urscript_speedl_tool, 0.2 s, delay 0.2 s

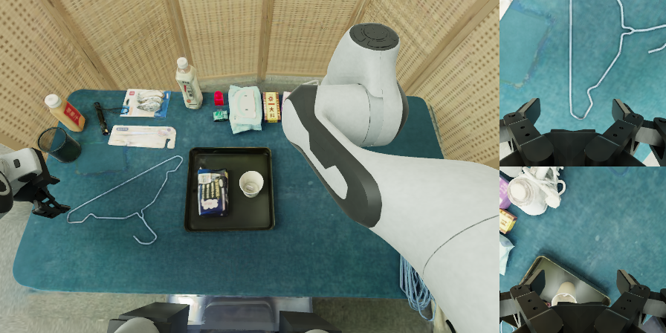R 180 619 310, 0 100 -1, 59 0 -81, 85. L -512 728 190, 12 99 6, 53 -1 -85, 85. Camera 882, 1 94 35, 100 -1 0

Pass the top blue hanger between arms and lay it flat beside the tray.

halt
